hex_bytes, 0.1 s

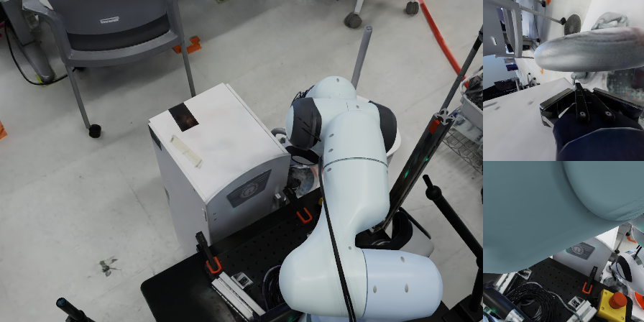R 65 1381 906, -63 69 35, 60 72 -34, 0. Camera 1068, 0 84 55, 100 0 0

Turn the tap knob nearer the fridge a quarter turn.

8057F971F7858037868BC
